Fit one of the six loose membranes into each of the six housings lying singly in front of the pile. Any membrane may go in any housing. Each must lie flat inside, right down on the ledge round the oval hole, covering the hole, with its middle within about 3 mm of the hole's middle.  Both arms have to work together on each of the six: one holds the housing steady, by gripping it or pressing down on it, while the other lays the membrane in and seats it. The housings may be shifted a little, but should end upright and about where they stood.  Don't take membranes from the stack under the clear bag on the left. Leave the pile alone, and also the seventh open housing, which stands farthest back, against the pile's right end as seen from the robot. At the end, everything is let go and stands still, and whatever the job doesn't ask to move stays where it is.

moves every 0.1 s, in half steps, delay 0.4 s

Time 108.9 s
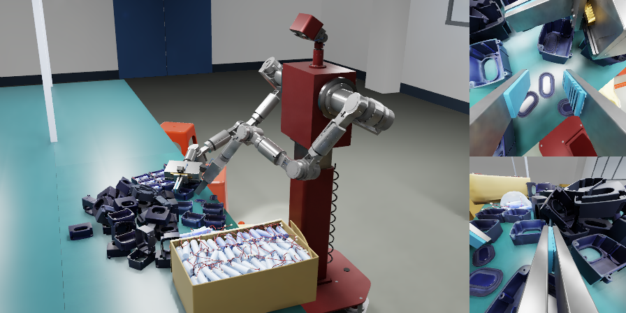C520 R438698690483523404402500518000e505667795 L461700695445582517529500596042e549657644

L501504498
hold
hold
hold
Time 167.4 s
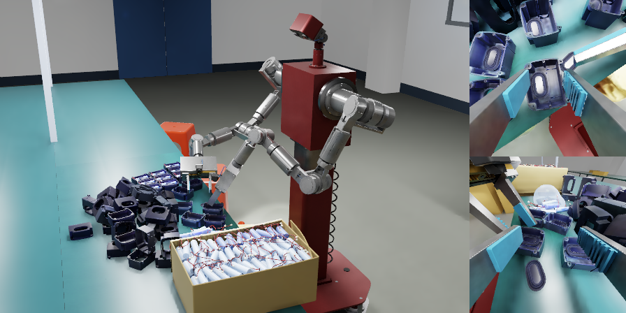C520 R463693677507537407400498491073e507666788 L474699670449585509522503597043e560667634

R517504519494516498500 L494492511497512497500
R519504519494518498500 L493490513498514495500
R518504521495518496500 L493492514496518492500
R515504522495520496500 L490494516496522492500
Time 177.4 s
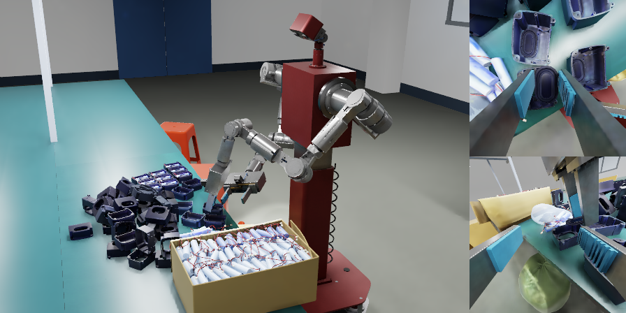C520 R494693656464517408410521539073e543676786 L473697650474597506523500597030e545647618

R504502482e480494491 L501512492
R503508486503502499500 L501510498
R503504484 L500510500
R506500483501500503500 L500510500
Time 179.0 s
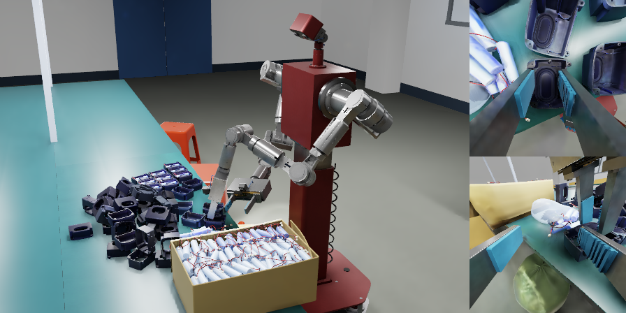C520 R496696644460521411411513543073e537671775 L475701645475597503513500599030e547649616

R501504498
R501504498
R498504499
R498504499e479494499
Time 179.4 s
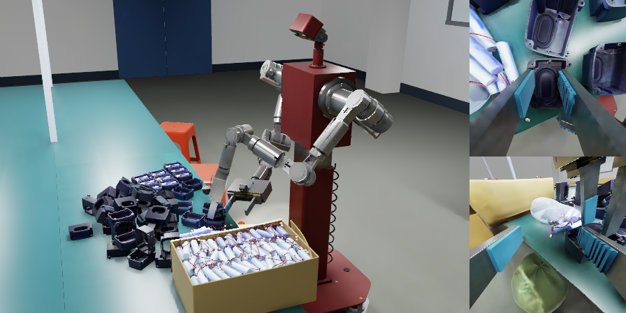C520 R496697642459522412411512544073e535670773 L475701645475597503513500599030e547649616

R498504499e477494498
R496504499501500503500
hold
R503500499 L499500502
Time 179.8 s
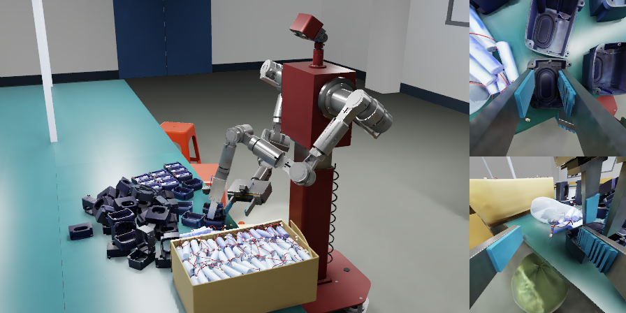C520 R496697642459522412411512544073e534669773 L475701645475597503513500599030e547649616

R504500499 L499498504
R505502498e486494497 L499496502
Re486494497
hold
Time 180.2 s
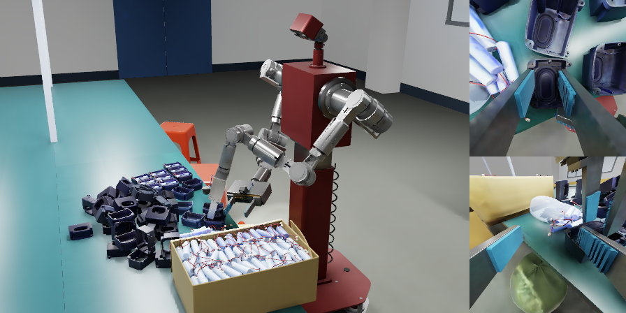C520 R496698642459522412411510544073e531668773 L475701645475597503513500599030e547649616

hold
hold
hold
R495502502 L502504501499498502490
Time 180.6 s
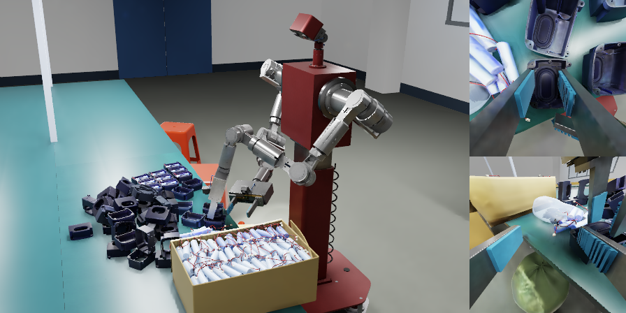C520 R497698641459522411411510544073e530668772 L475701645475597503513500599030e547649616

R490504505 L506506502
R487506506 L508506501498498499490
R495504502 L503508499
R500504500 L500510500
R501504498e487492495 L500510500
Re485492495 L500506500
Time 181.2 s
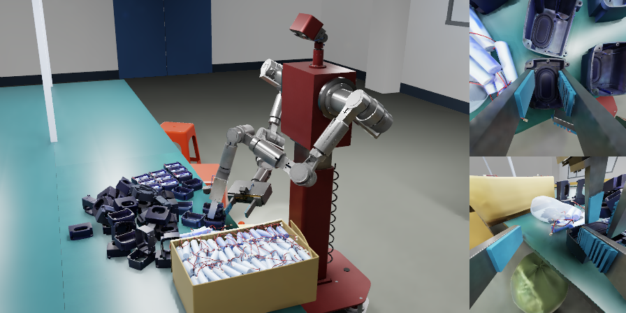C520 R496699642459522412411511544073e529668772 L475701645474597503512500599030e548650617

R498502499 L500506500
R499504502 L500508500
R499504502 L500508500
R497504501 L500506500
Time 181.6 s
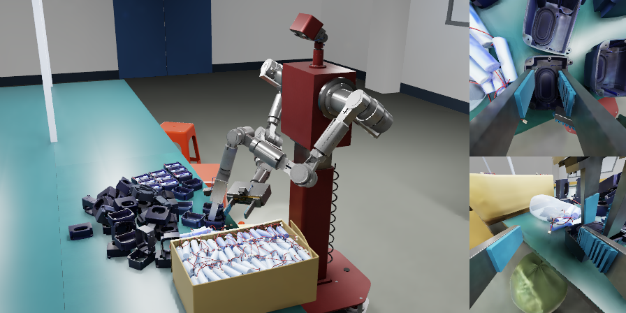C520 R495700642459522412411511544073e527667772 L475703645474597502511501599030e548651617

R497504501 L500506500
Re486494497 L500506500
Re486494497 L500504500
L500504500
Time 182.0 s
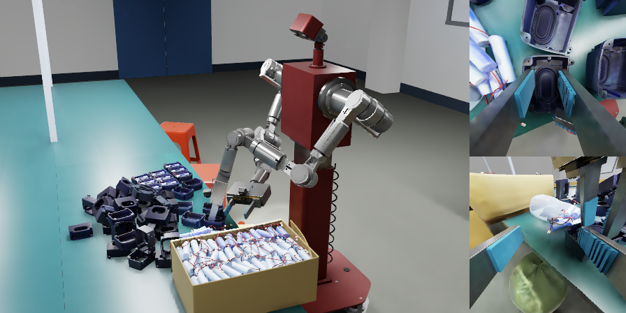C520 R495700642459522411411510544073e526667772 L475704645474597502511501599030e549651617

L500506500
R501502498 L500506500
L500506500
L500504500
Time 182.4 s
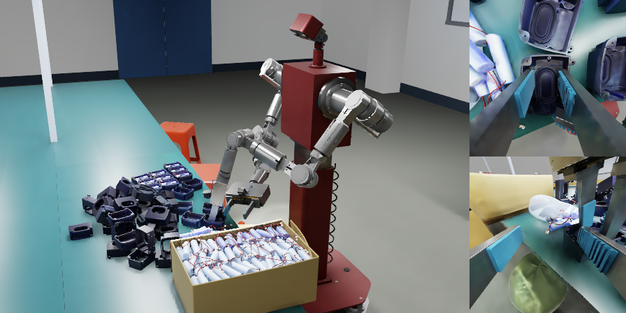C520 R494700642459522411411510544073e524666772 L475705645474597502511501599030e549652617

R502500501 L500504500
Re489492496 L500506500
Re487492495 L502506501
L502504501
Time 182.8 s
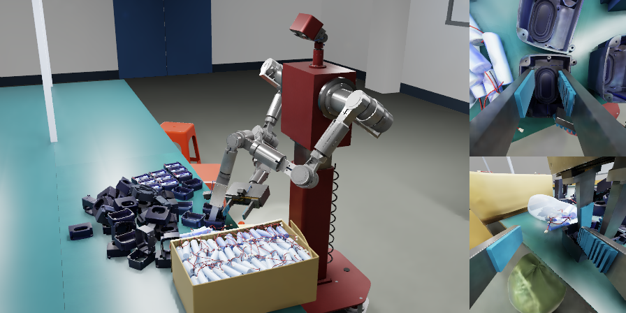C520 R494700642459522412411510544073e524666772 L475706645474597502511501599030e549652617

hold
hold
hold
hold
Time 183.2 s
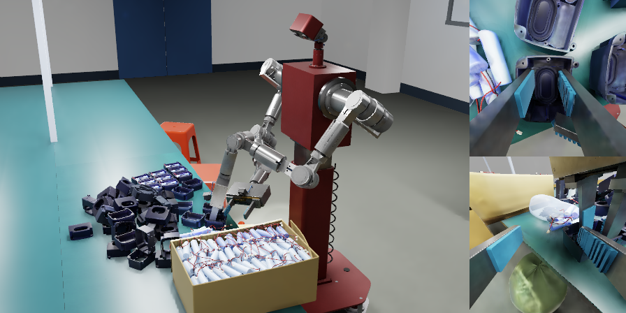C520 R495700642459522411411510544073e523665771 L475707645475597502511501599030e549652617

hold
hold
hold
R500504500
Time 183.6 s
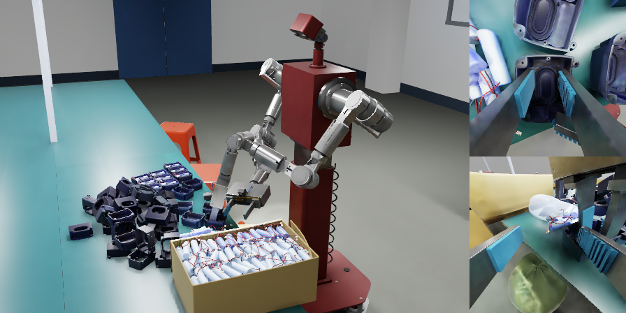C520 R495700642459522412411510544073e523665771 L475707645475597502511501599030e550652617

R501504498 L501498498
R501504498 L503498499
R502506501500502500500 L503498499
R502504501 L503498499
R503504499 L503498499500502500490
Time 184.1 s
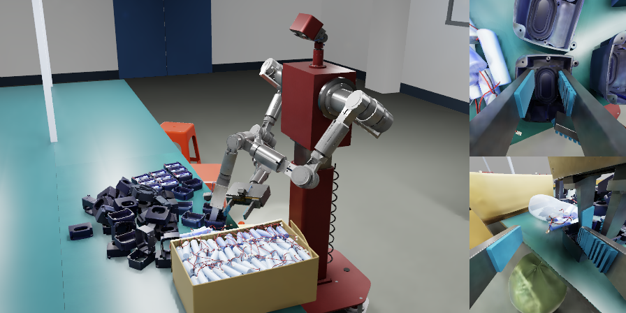C520 R494700642459521412411510544073e522665771 L475707645475597502511501599030e550652617

hold
hold
hold
hold
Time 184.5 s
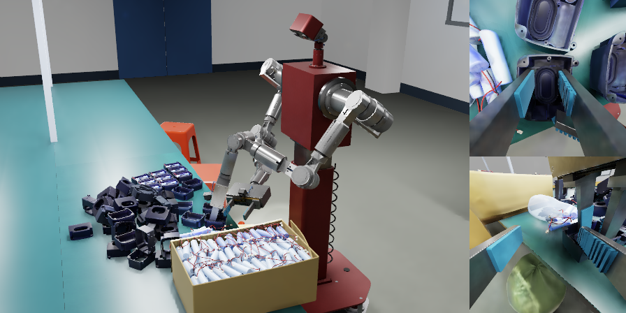C520 R494701642458521412411509545073e523665771 L475707645474597502511501599030e550653617

hold
L498498499500500500514
R500502500 L496498499500498500505
L496498499
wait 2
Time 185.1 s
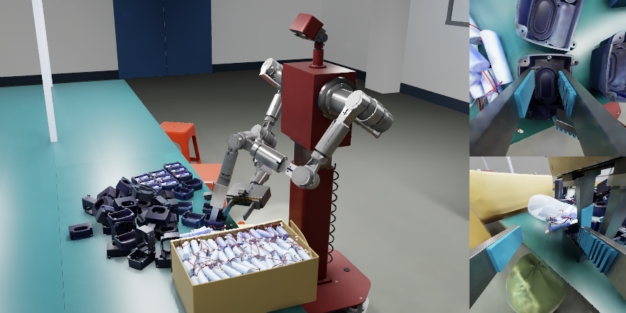C520 R494701642457521412411508545073e523664770 L476707645474597502512501599033e550653616

L500498500500500500484
L500498500500500500484
Re488494498 L501500498500500500493
Re488494498 L501504498
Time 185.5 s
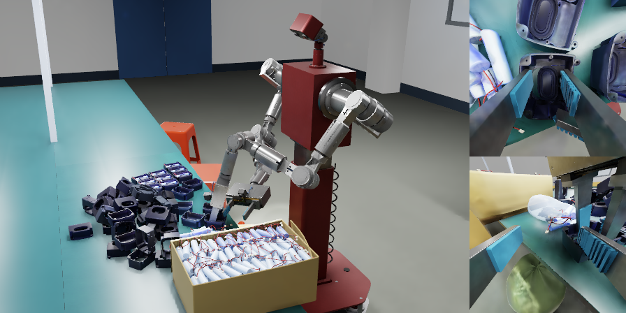C520 R494701642457521412411509545073e523664770 L476707645474597502512501599035e550652616

hold
L500498500
L500496500
L500496500
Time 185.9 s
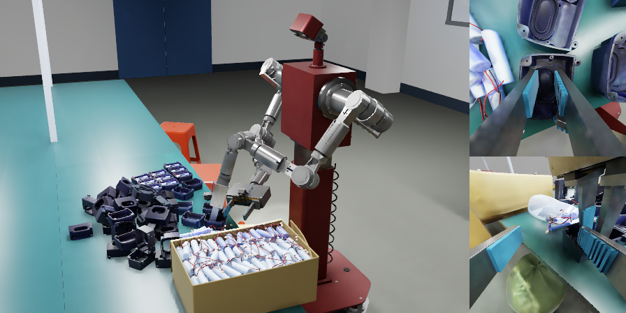C520 R494701642458521412411508545073e522664770 L476707644474597502512501599020e550652616

L500496500
L500494500
L499494502
L499496502
Re488494498 L500496500
Re488494498 L500496500
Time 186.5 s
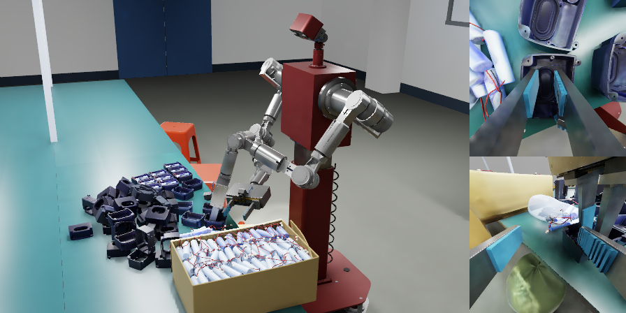C520 R494701642458521412411508545073e522664770 L476706644474597502511501599019e550652616

hold
hold
hold
hold
